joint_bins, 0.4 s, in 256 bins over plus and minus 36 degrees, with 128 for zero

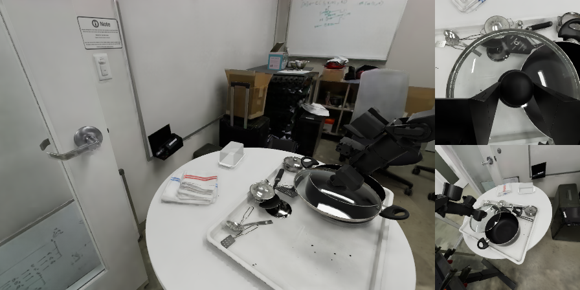R joints -2 129 89 -20 -1 0, 533 -20 195, 50 -1 -87, -4 -100 -1, 41. Camera 438 609 588, 61 -64 -47, -72 -69 0

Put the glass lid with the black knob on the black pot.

87 140 145 122 131 129 88
